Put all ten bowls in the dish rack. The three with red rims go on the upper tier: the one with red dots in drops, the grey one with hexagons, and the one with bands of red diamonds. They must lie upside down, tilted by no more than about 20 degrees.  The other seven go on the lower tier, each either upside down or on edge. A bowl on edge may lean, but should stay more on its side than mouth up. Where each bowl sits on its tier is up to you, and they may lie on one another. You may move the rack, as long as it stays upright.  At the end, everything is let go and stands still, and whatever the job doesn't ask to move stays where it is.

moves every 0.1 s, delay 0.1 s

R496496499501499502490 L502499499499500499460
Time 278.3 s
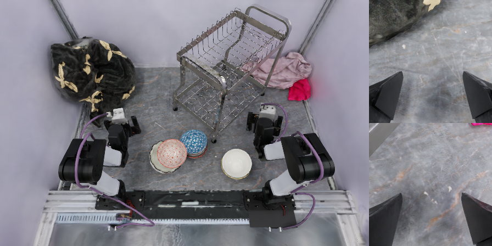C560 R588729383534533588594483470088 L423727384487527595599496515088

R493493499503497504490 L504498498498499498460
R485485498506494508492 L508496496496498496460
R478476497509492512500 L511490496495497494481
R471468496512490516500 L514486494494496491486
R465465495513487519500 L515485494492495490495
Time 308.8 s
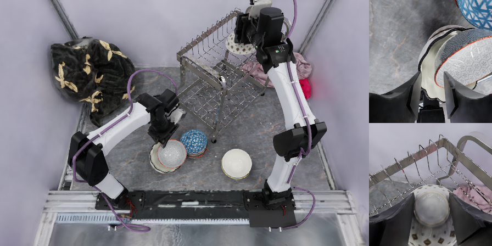C560 R550636430483519597599500517051 L470708345512599503576493435032

hold
hold
hold
hold
R501500500500500500527 L499499500500500500468
R501500500500500500527 L499500500500500500468
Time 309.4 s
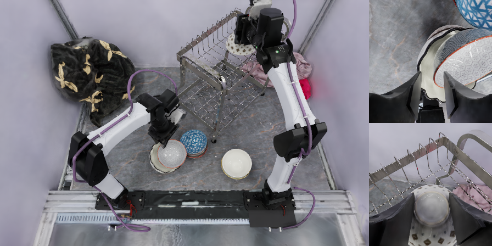C560 R550636430483520597599500517051 L470708345512599503576493435026

R500500500500500500526 L499499500500500500480
R499506500
R499514502495500499500 L498500500
R500518504494500499500 L498500500
R500518504494500499500 L498500500
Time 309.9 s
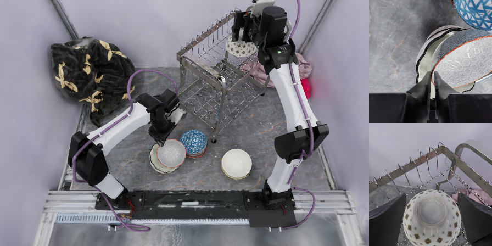C560 R550632429483515597599500517077 L471708344513599503576492435004

R499517504495500499500 L498500500
R498515504495500499500 L498500500
R499513504496500500500 L498500500
R499511504 L498500500
R500504503
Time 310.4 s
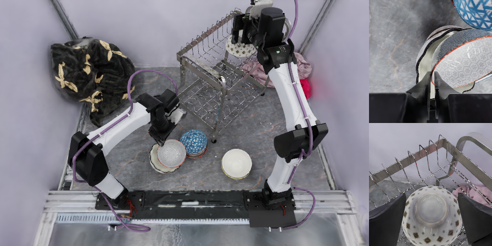C560 R550636430483519597599500517077 L471708344513599503576492435004

R499497500
R500493499
R500492499
R500492499
R500492499
R500494499
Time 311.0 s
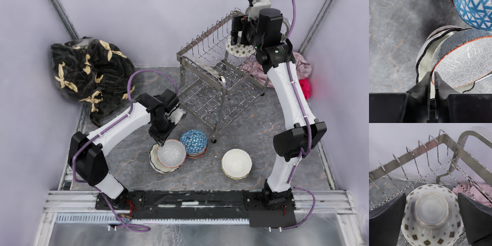C560 R550637430483521596599500517077 L471708344513599503576492435004

R500496499
R500497499
R500497499
R500497500
R501492494 L499494499
R501487489 L500488498
R503484480 L500481498
R505481471 L501475499
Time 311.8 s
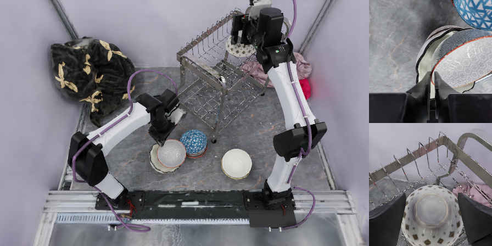C560 R550636430483520597599500517077 L470707344512599502576493435004

R507481458 L504471499
R508484449499500501500 L507470500502500497497
R507495460 L508477500502500497497
R504501461495499504500 L508479500501500497497
R501510463491498506500 L508479500501500497497
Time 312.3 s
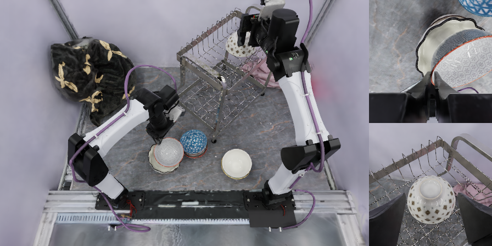C560 R553625416483515598599501517077 L468701343509600502576495435004

R500519458487498508500 L508476501501499496497
R498517452486497510500 L511475501503500494497
R497516448486497513500 L513475500504500492497
R495516446486496514500 L515474499505501491497
R493523448484496516500 L519474498509501486497
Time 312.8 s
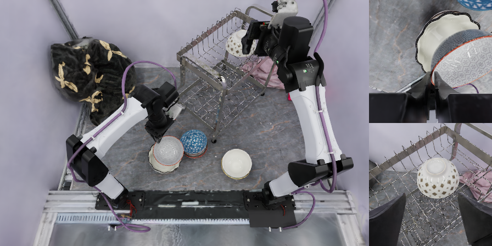C560 R554624398480519596597516517077 L469695342510599504575495434004

R490528450483495516500 L521474498512502482497
R489531457483496515500 L522477498512502481497
R486535458482496516500 L525482499513503479497
R485536458482496516500 L529486501512504478497
R484535462482495515500 L531489503512504478497
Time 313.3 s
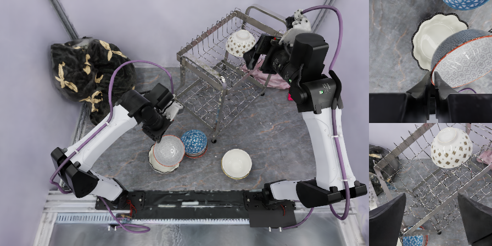C560 R552628382473526593592536516077 L470689339523596516572494431004

R481535461483495515500 L533486504513505476497
R478535460483494516500 L535483506515505475497
R478537463483494515500 L534482506514505476497
R478537463483494515500 L536480506514506474497
R476537464483495516500 L537478507515506473497
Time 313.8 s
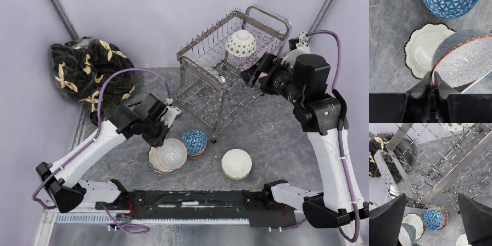C560 R548635368464532588582555514077 L473689337538589526568492427004

R477537468483495514500 L536479507514506474497
R476538468483495515500 L537475506516507473497
R476538469483496516500 L538472507517507472497
R477538473484496514500 L537472507516507474497
R476536472485496515500 L537469507516507472497
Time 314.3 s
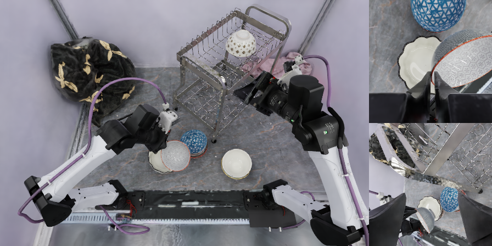C560 R541644356455537582572569508077 L477690335553578534563491423004

R476533474485496516500 L538466507517507471497
R478532477486496514500 L536467507516507472497
R477532476486496515500 L536463505517508471497
R476533475485497516500 L537459504518508470497
R477531478487497514500 L535459504517508472497
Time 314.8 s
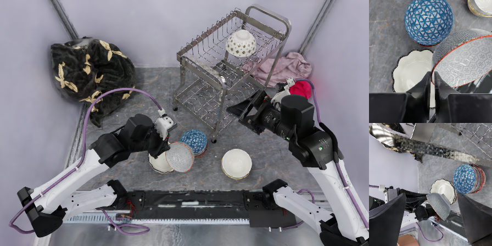C560 R535654346446539574558582499077 L480690334566564540558490419004

R479531477486497515500 L535456502518508470497
R481528480487498515500 L534454503519508469497
R483528484488499512500 L532455503518508471497
R484528485488499510500 L530451500518508470497
R487523489490500509500 L530448500519508470497
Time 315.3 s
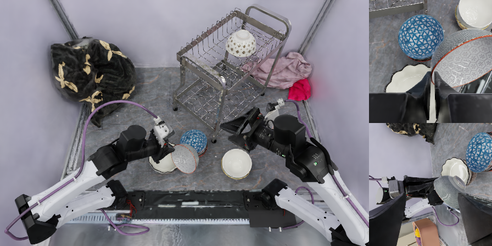C560 R528663334434537565540591489077 L485690332579545543551492414004

R489521490491500508500 L528448499519508470497
R492518495493501505500 L524449499516507474497
R493516496494500504500 L523447499517507473497
R494517497495500503500 L522446497517508472497
R494518496495500502500 L521448495518508472497
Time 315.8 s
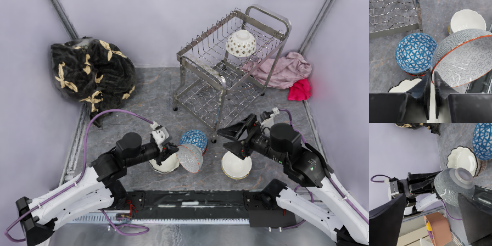C560 R525665331430535563532593484077 L488688331585529543547494412004

R494517496496499500500 L520447493518508472497
R495514498496499499500 L519444492519508471497
R497514501497500498500 L517444493517507473497
R498514501498500497500 L514444495516506475497
R498515501498500497500 L512444495515506476497
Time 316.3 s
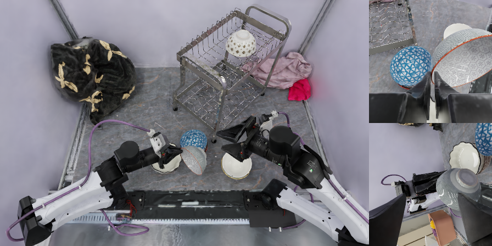C560 R524666330429534561529594481077 L492688329590513541542497409004

R498515501498500497500 L510446495514505479497
R498514501498500497500 L509451495512505481497
R498508500 L508452495511504483497
R499504501 L507454496510504484497
R499502501 L506457497509504485497
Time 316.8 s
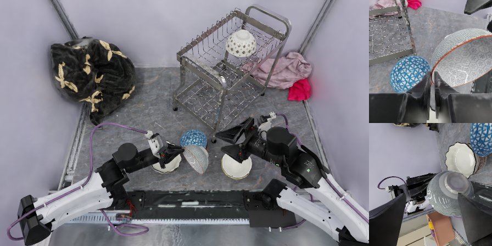C560 R524669330429536561530593480077 L493684329592505540540498408004

R500502501 L505458497509503486497
R500502501 L505460498509503486497
L504463498508502488497
L503467499507501489497
L502471500506501491497
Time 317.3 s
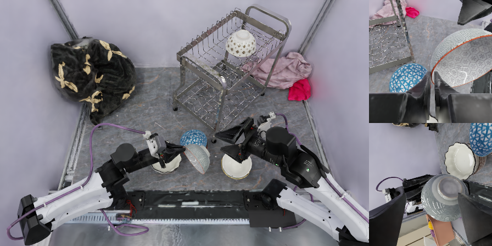C560 R524670330430537561531593480077 L494680328593498537537500407004

L502476501504500492497
L501481501503500494497
L500486501502499496497
L499494501
hold
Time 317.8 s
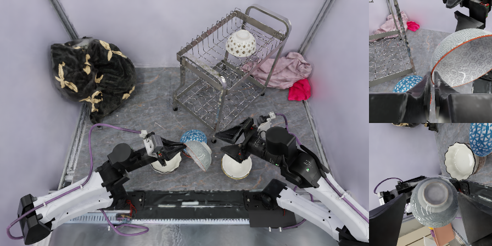C560 R524670330430537561531593480077 L495673328593489536536502407004

L499504501
L499504501
L499504501
L500504500
L500504500
L500504500
L499504501
L499504502
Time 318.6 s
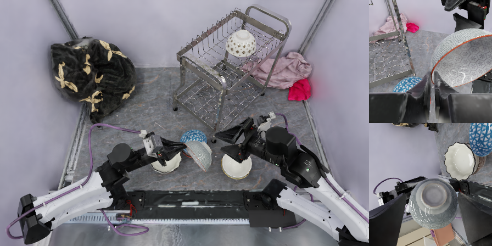C560 R524670330430537561531593480077 L495673328593489536536501407004

L499503501
L499502501
L500502501
hold
hold
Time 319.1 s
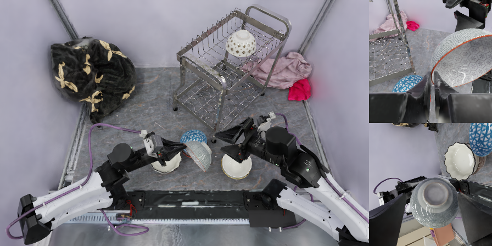C560 R524670330430537561531593480077 L495674328593490536536501407004

hold
R495502500
R491505500500501500500
R483509502501503500500
R479510502502504500500
R481506505503505500500
R485501509503507501500
R488497509504507503500
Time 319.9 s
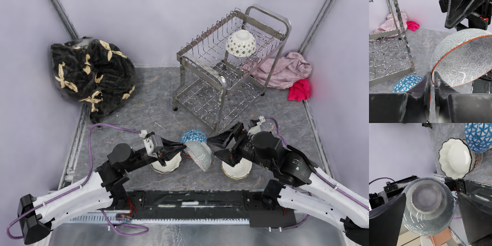C560 R517676328430540559535591479077 L495674328593490536537501407004

R489496506504506503500
R490497504503505503500
R493495504503504502500
R494495503502504502500
R494496501502503502500
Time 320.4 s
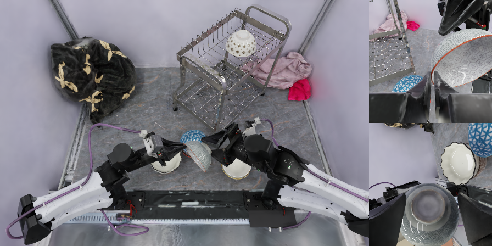C560 R514676330432538563533592479077 L495674328593490536537501407004

R492496498502502502500
R492497498502502502500
R495497500
R498497501
R500497501
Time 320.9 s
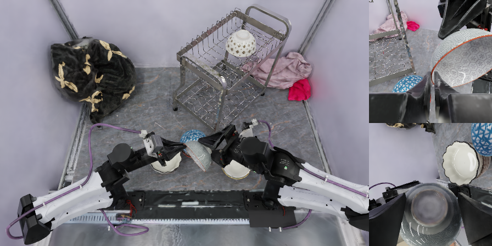C560 R511677329433538564532592479077 L495674328593490536537501407004

R500496501
R500497500
R499496500
R499497500
R500497500
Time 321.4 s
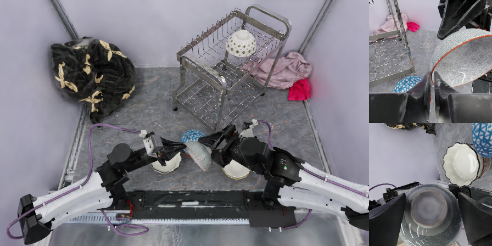C560 R511676329433537565532593480077 L495673328593490536537501407004

hold
hold
hold
hold
R500499499500500500460
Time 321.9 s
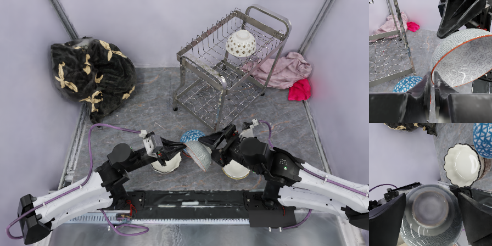C560 R511676329434536565531593480077 L495673328593490536537501407004

R500499499500500500460
R500500499500499500460
R498501496499497500460
R498501496499497500460
R498501497499497500460
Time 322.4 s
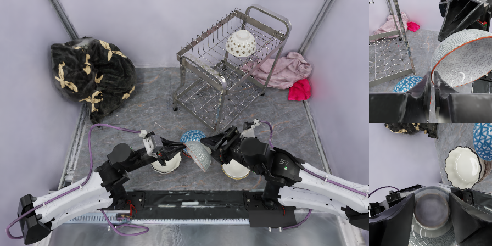C560 R512676330435536567530593480050 L495673328593490536537501407004

R498501496
R498501496
R498501496
R498500497
R498501497
R498500497
R498500497
R498500497
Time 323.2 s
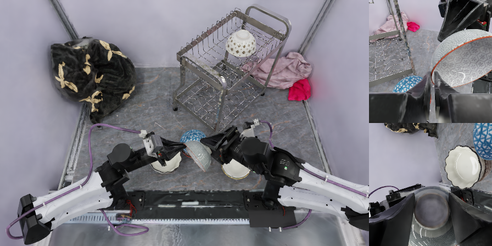C560 R512676330435536567530593479050 L495673328593490536537501407004

R498500497
R498500497
R498500497
R499500497
R499500498
R499500498
R499500498
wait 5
L499499500500500500529
L499499500500500500529
L500499501500500500524
R504497508501506500490
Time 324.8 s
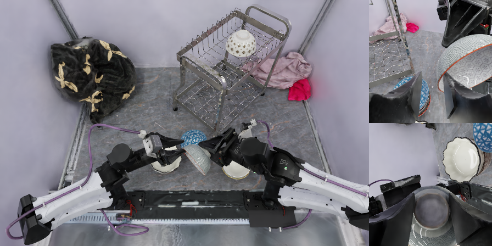C560 R510676327431537562532593480050 L495673327593489535536501407031

R504497509502506500490
R504497509502506500490
R504497509501506500490
R504497508501505500490
R504497508501505501490
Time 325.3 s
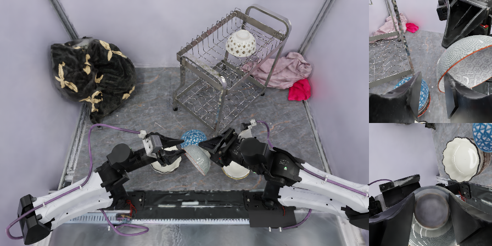C560 R510677328431538562533592480050 L495673327593489535536501407032

R503494507502504502490 L493501498
R503493506502504502490 L487502495
R509491508502503502490 L476506491
R515491509502502502490 L467512487
R523481513506502500490 L474527489495501512500
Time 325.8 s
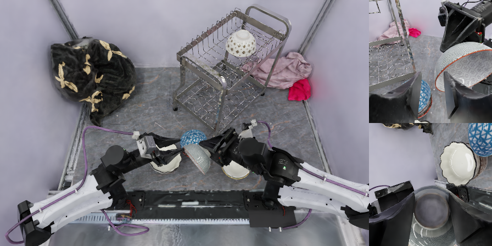C560 R511678329434539564534592479050 L490668327591482537538503408032

R527470515511501499490 L487543490490503523500
R518471507510499499490 L502550494487504526500
R514462505513498498490 L507546497488504528500
R511460505516498495490 L509539499491503527500
R511463506515498495490 L509533499493503525500
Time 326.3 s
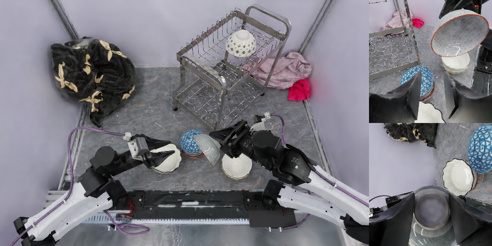C560 R520669334438534571537592488050 L485671325592498538538503408032

R513458509518500494490 L510532500494502526500
R515458511519502492490 L508531502494501527500
R512463509516502492490 L506527503495500524500
R513459510517503492490 L506528504495500525500
R515458512518504491490 L506529503496500525500
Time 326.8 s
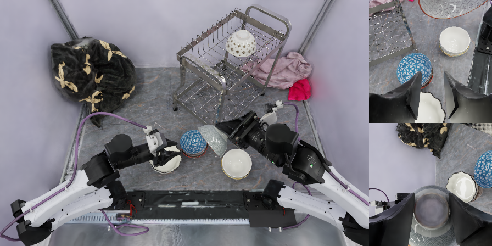C560 R525654337441523578544590506050 L490676327591522536536506407032

R515463511517504492490 L505526501496501523500
R516459512518504492490 L505526501497501524500
R517457512518504491490 L504526502497500525500
R515458511517504492490 L503525500497501524500
R515455512518505491490 L503522500497501524500
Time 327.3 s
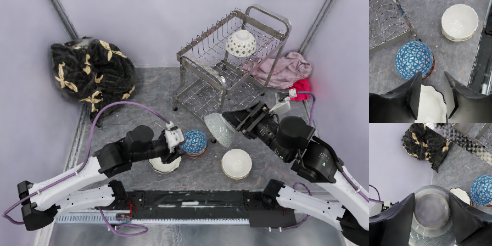C560 R529642341446515583553583519050 L495681329584543534534509406032

R516456511518505490490 L502523501497501525500
R515459511516504490490 L501523500497501524500
R516457516517505489490 L502525499497501525500
R516458519517506488490 L500526498496501526500
R511465517515504489490 L499523497497501524500
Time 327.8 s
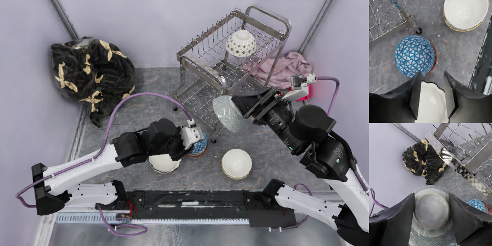C560 R537626346456503590565570530050 L501685331571563533531514406032

R506469522514502488490 L498523498497501524500
R503471529513502487490 L496524497497501525500
R500470532513501487490 L497522497497502525500
R500471537513501487490 L497523497497502525500
R499474538513500488490 L495524496497502526500
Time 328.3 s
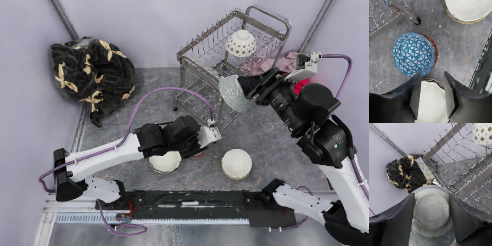C560 R540619358464502593578555529050 L506689332557576531529517406032

R501473539513500488490 L494523496497502526500
R500475527512499492490 L491519495497502521500
R502471525513498493490 L489519495497502521500
R504470527513498493490 L488519494497502522500
R505469536513499491490 L492518495497502524500
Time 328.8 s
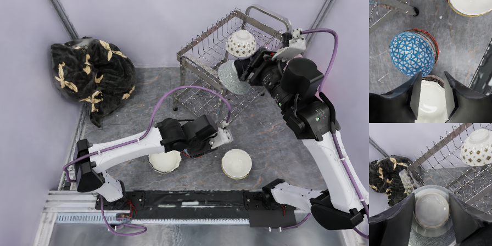C560 R540619374467505594587540529050 L510694334541586530525521405032

R504474529512499494490 L491517494497502521500
R503480530511498493490 L486518493497502520500
R503481529510498492490 L483515493498502519500
R505477532511498492490 L486513494498502519500
R505476527511499494490 L487512493498502517500
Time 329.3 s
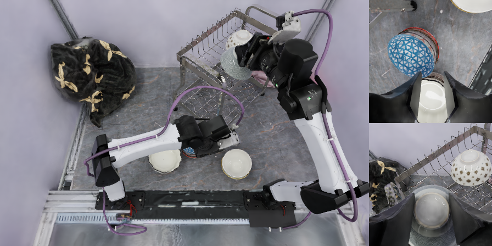C560 R542618387470505595592530527050 L513697334530591529522523405032

R504480521510498495490 L485513493498502516500
R503479516510498496490 L482511492497501515500
R503476514511497497490 L484508493498501513500
R503476513511497498490 L485508493498501512500
R503478511510497498490 L485509493498501512500
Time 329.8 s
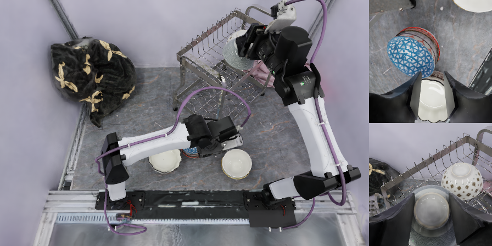C560 R544618396471506596594522527050 L514699335523593528520524405032

R502478507509498499490 L484508492498501512500
R501477506509498499490 L485507493498501511500
R501477505510498500490 L484507492498501510500
R502478506509498500490 L484506492498501509500
R503480508509498499490 L485506493498501508500
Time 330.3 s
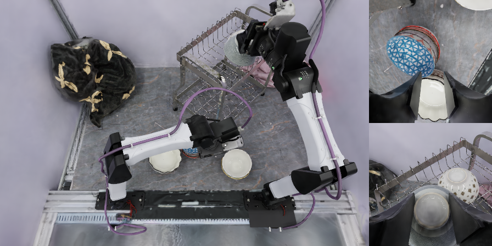C560 R545618400472505596595519527050 L513699334520594528518525405032

R502481507508498499490 L488505495498501507500
R502480504508498500490 L491505497498500505500
R501479500509498501490 L494504498499500504500
R501477498509498501490 L497501499
R501477498509498501490
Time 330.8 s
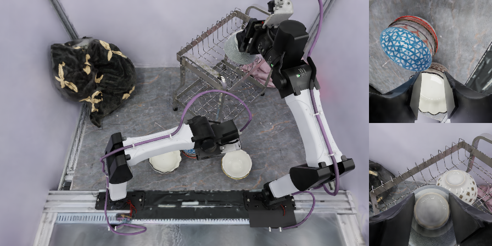C560 R545619403472505596595517526050 L509701333513596526516524404032

R501478498508498501490
R501480497508498501490 L502499501
R501483497506498501490 L502499501
R500489497504499501490 L502499500
R500494496 L502499500
